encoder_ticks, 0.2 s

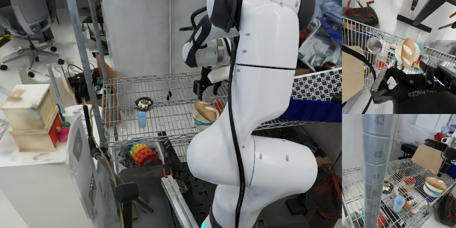R joints -16 28 10 -116 -9 144 -23, 607 -67 149, 2 -2 -100, -38 92 -2, 77. Camera -336 197 858, 76 -8 -64, -10 -99 0
1871,2361,2157,733,1949,3690,1789,77

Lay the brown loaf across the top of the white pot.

1859,2335,2169,710,1968,3670,1773,77
